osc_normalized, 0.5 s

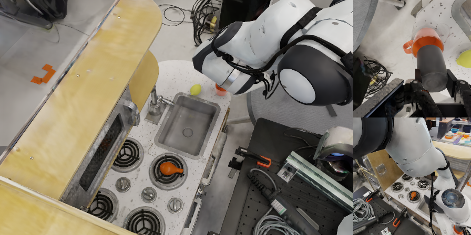R 515 -412 110, 26 -27 -92, 66 75 -3, 37. Camera 377 313 1044, 21 -45 -87, -91 -42 0

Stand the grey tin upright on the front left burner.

[0.019, 0.341, 0.138, -0.002, 0.000, 0.443, 1.00]
